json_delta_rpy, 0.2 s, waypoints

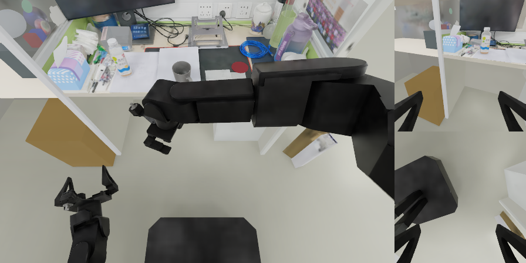R 467 101 173, 0 -1 -100, 93 -37 0, 99. L 375 365 98, 93 37 0, 37 -93 0, 99. Base. Camera 220 24 629, 50 0 -86, 0 -100 0

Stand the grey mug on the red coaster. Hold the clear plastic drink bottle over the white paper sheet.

{"right": {"position": {"x": -0.1, "y": -0.1, "z": 0.0}}, "left": {"position": {"x": 0.0, "y": -0.1, "z": 0.0}, "grip": 1.00}, "base": {"forward": 9.7, "left": 3.1, "turn_left": -0.3}}
